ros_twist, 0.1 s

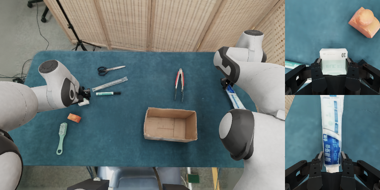R 634 -499 58, -28 -14 -95, -40 92 -1, 33. L 502 316 53, -2 -2 -100, -33 94 -1, 43. Camera 229 -33 852, 37 2 -93, 6 -100 0

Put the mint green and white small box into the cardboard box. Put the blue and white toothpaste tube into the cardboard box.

right_twist: {linear: {x: -0.026, y: 0.001, z: 0.142}, angular: {x: 0.12, y: -0.20, z: 0.46}}
right_gripper: {position: 0.000}
left_twist: {linear: {x: -0.024, y: -0.093, z: 0.055}, angular: {x: -0.01, y: -0.02, z: -0.08}}
left_gripper: {position: 0.003}
